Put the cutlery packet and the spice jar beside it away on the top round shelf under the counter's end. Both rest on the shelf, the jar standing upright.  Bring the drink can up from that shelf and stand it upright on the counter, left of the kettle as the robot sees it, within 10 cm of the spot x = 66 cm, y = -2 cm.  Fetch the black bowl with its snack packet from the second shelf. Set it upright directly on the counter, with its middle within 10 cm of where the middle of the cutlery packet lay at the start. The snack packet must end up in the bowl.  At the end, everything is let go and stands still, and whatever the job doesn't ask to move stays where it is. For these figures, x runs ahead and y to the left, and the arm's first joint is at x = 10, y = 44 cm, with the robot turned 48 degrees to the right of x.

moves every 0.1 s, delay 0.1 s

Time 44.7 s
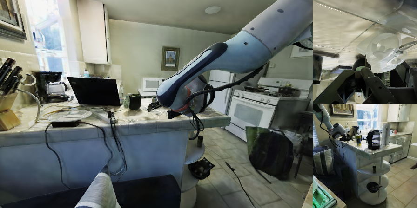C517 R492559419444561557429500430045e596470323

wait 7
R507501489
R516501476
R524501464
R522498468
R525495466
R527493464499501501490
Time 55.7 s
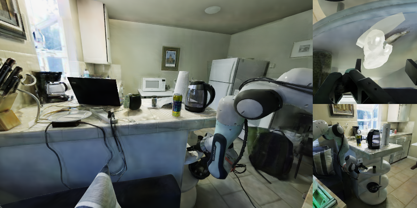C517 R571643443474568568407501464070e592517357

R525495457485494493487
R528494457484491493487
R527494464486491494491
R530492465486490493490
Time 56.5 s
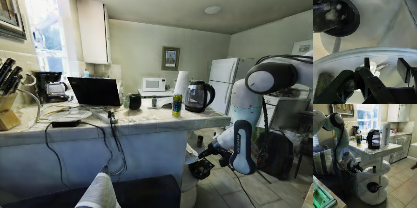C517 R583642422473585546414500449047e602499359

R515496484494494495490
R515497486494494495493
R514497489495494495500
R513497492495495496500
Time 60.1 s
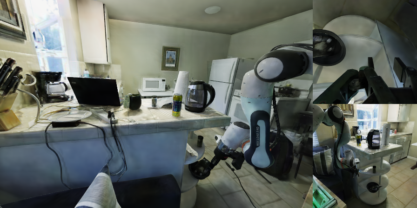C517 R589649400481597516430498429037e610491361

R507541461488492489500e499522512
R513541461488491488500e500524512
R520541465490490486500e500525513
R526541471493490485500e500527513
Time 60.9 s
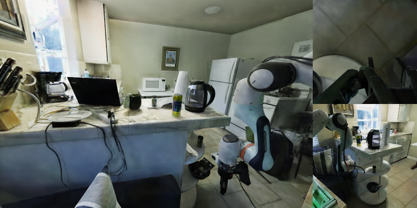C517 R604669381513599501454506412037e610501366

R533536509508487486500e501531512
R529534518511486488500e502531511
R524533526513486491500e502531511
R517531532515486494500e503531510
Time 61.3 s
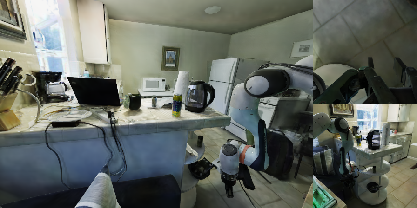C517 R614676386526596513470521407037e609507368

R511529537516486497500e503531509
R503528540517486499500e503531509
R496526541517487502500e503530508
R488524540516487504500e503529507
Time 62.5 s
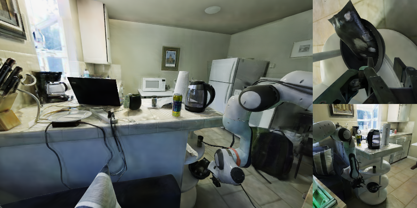C517 R605684426503573568507568427037e610523371

R493515496500499506500e504513503
R499514491498500504500e504511503
R502514488497501503500
R505514487496502502500
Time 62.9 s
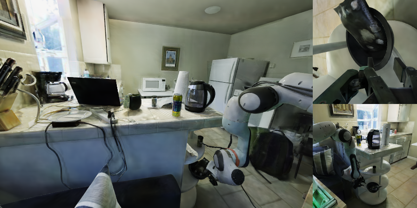C517 R601684429497570571507571430037e610525372

R505514486496502502500
R505514486496502502500
R505514486496502502500
R505513487496502502500
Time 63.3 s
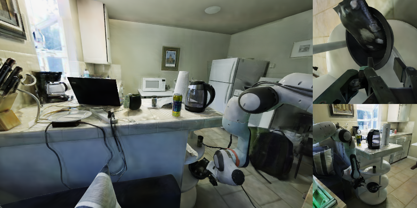C517 R601685428496570571506571430037e610525372

R504509491497502501500
R502504495
hold
hold
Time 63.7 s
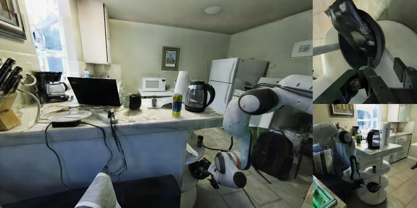C517 R602688426497572569504569428037e611527372

hold
hold
hold
hold
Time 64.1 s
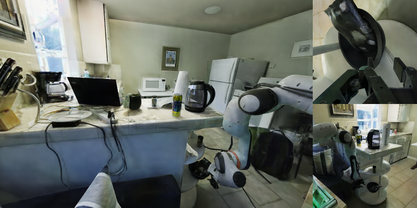C517 R602688426497572569504569428037e611527372

hold
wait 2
R501498501
R500510510
R499522519
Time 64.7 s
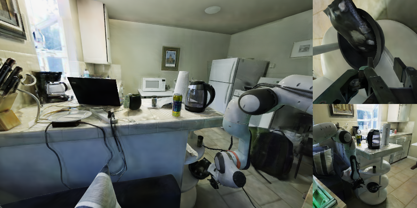C517 R602688426496573569504569428037e612527372

R499524519
R501534523
R502541525e501549497
R502543527e502553495
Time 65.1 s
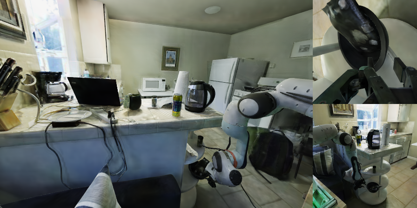C517 R601692431496573569502569427037e612532373

R501543528
R499540526
R498537524
R499529517
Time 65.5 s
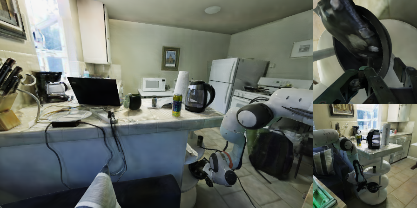C517 R601700438496573568502569427037e613543372

R501522511
R503516505
R503511502
R504509501
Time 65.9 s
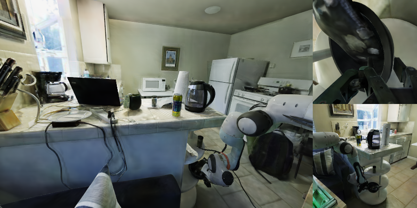C517 R600705441496573569502569427037e615550371

R504508501
R504507500
R503505500500500499478
R502503500500500499478
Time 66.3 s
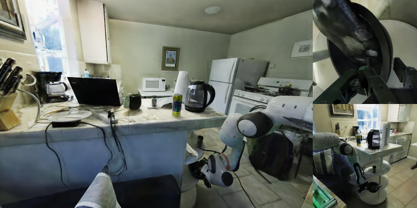C517 R600706442497573569504569428035e615551371

R500501500500500500481e496501498
R500499500500500500492
hold
R498499499
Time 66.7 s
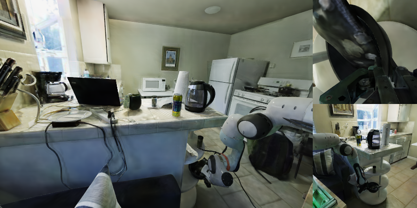C517 R601707442497573569504569427015e615552371

R497499499
R497499499
R498499499
hold
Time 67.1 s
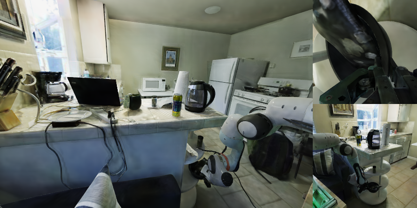C517 R601707442497573569505569428015e614552370

hold
R501499499500500501485
R501500499500500500485
R501500499500500500488
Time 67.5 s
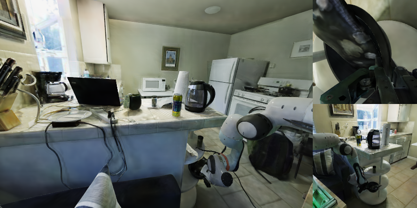C517 R601707442497573569504569428012e614552370

R500499499500500500488
R500499500500500500488
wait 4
R501492496
R502484492
R503477489
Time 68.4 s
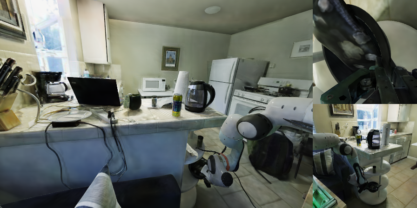C517 R601707441497573568504569427012e614552370

R502470489
R501472494
R500477497503499500490
R500484500503499500490
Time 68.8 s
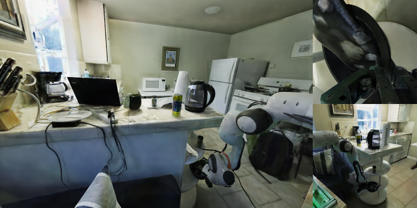C517 R602702438498574567504567426012e612546371

R499489501503499501490
R499492502503499501490
R498493503503498501490
R498494502
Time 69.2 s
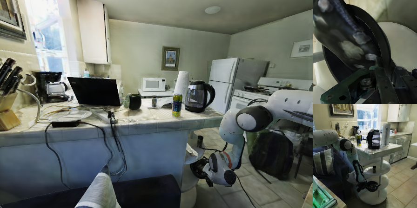C517 R602701438498574568504568427012e611543371

R497495501
R498497500
R498499500
hold
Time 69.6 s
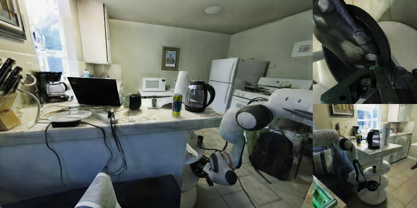C517 R602699438497572569505569428012e611542371

hold
hold
hold
hold
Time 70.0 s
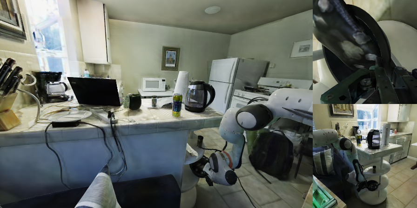C517 R601699438496572569505569428012e611542371

hold
R501499485499502500490
R502497471497503500490
R502495467496503500490
R502490461496503500490
R502486458496504500490
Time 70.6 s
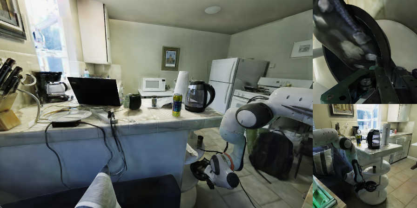C517 R601700431497574567503567426012e610540371

R501485462497504500490
R498481460498504499490e478473490
R495478460499504499490e475471487
R494478462499504499490
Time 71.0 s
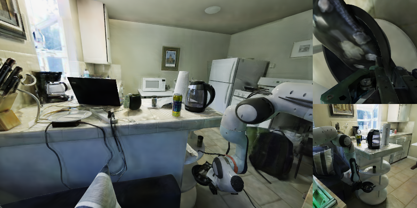C517 R601698419497577564501564423012e608535370

R491475461500504499490
R489473462500504499490
R488471462500504499490
R487469462501504498490
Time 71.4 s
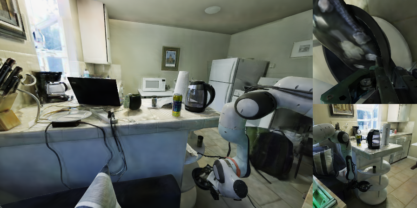C517 R596693407498578563499563422012e602528367

R487468462501505498490
R486468462501505498490
R492475474501503498490
R489469471501503498490
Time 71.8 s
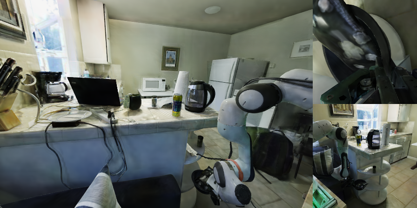C517 R590686395499578562497562422012e597520363

R487463467502503498490
R482454462502503498490
R477446459502502498490
R476439463501501497490
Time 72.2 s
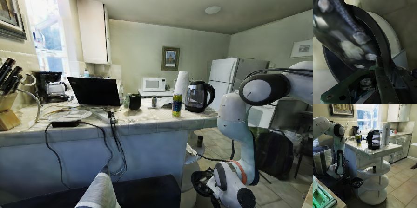C517 R585678385500578562494562422012e594512358

R477434468501500497490
R480428476502499497490
R481425481502498497490
R482422485501497497490
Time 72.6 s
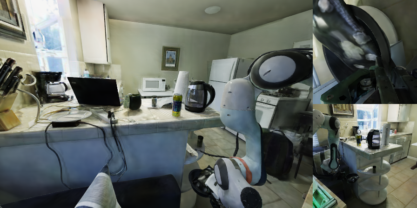C517 R576659374500578563495563423012e593495348

R481420486500496497490
R479420486499496497490
R476420485499496497490
R472421485499496498490
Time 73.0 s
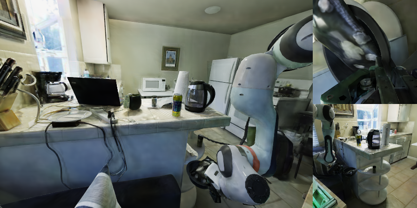C517 R570641371499576564498564424012e598479340

R469423484498495498490
R465425483498495499490
R462426484498494499490
R458428484498494500490
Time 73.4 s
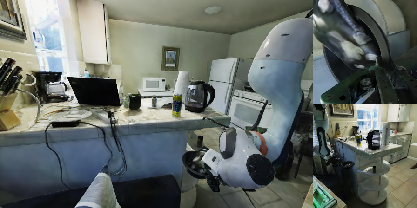C517 R561621367497576565502565424012e608465328

R455429484497493500490
R452431483497493500490
R449433483497493500490
R446434483497492501490
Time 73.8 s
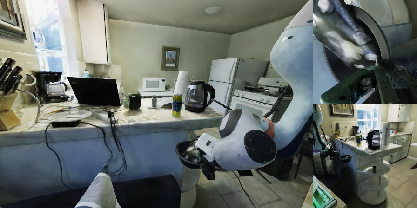C517 R549599364495576565507565425012e618455316

R442434484497492501490
R440435485497492502490
R438435485497492502490
R439437489497492502490
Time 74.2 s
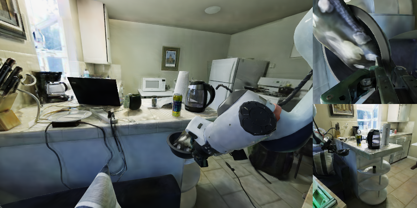C517 R536582360491576564512565425012e625451309

R440440493497492501490
R443445502498493500490
R445450509498493500490
R449458517498494500490
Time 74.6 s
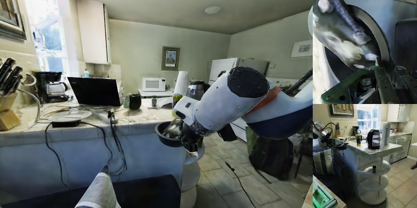C517 R524568360486576563516565425012e628450306

R451465523498494500490
R460476522497495500490
R463483530497496500490
R464487536496496500490
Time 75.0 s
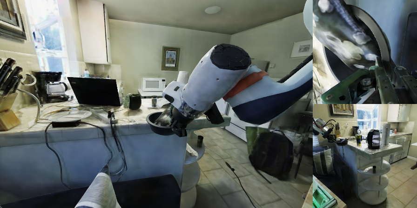C517 R515558365483575564519566427012e627451307

R465489535496496501490
R464491540496496501490
R463493542496495502490
R462495545496495502490
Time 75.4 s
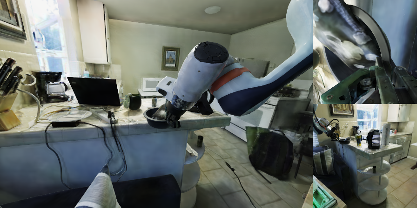C517 R511556375484575564522566428012e623452312

R461496549496494503490
R461496551496494503490
R461496552496494503490
R466496538497495503490
